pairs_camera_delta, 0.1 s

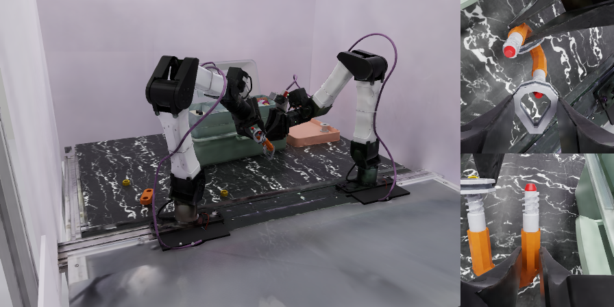R 115 -57 1408, -88 30 -36, -46 -39 80, 17. L 90 -72 1324, 47 35 81, 86 -40 -33, 42. Camera 583, 0 -93 -37

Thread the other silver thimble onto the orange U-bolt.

R: position x=-1 y=-2 z=-2 rotation rx=+0.2 ry=-0.8 rz=+0.2 grip=-17 | L: position x=+15 y=+16 z=+21 rotation rx=+0.0 ry=-0.7 rz=-0.6 grip=-42
